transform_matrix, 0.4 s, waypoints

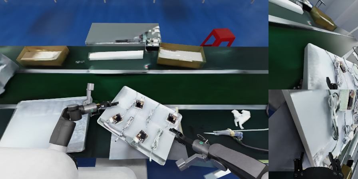R 242 -367 45, 51 46 -73, 53 49 69, 70. L 457 22 46, 45 -74 -50, -43 -67 60, 70. Camera 111 -118 793, 52 0 -85, 0 -100 1
right matrix: -0.676 0.534 0.508 0.242 0.737 0.491 0.464 -0.367 -0.002 0.688 -0.726 0.045; gripper: 0.070
left matrix: 0.783 -0.429 0.450 0.457 0.056 -0.672 -0.738 0.022 0.619 0.603 -0.503 0.046; gripper: 0.070

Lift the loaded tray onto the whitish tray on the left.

right matrix: -0.675 0.528 0.515 0.250 0.738 0.487 0.467 -0.357 -0.004 0.695 -0.719 0.050
left matrix: 0.783 -0.430 0.450 0.452 0.057 -0.671 -0.740 0.013 0.619 0.605 -0.501 0.047
